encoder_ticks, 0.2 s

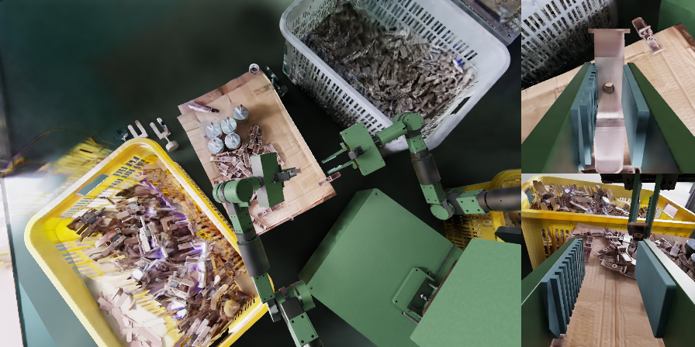R joints 98 -101 -67 -103 63 94 -83, 414 -138 492, 42 87 -25, 91 -40 14, 33. L joints -135 -107 118 -59 -59 98 93, 499 -52 472, -39 -64 -66, -72 66 -21, 14. Camera 512 103 1309, 8 -11 -99, -80 -60 0
3168,899,1285,875,2761,3118,1105,33,511,834,3395,1379,1378,3163,3105,14

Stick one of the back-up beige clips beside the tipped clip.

3168,892,1297,927,2842,3093,1042,33,540,840,3281,1412,1248,3179,3143,0
